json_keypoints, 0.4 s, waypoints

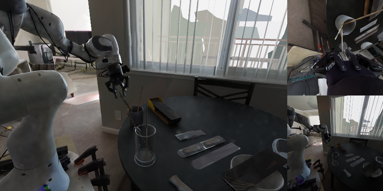R 407 247 209, -10 -56 -82, 73 -61 32, 42. Camera 52 -504 562, 51 76 -39, 83 -56 1
{"arm": {"points": [419.4, 313.6, 307.5, 384.3, 265.5, 198.8, 429.7, 227.5, 218.8]}}

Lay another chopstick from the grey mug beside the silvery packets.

{"arm": {"points": [428.9, 301.3, 283.9, 395.6, 250.4, 175.9, 440.6, 213.3, 197.4]}}
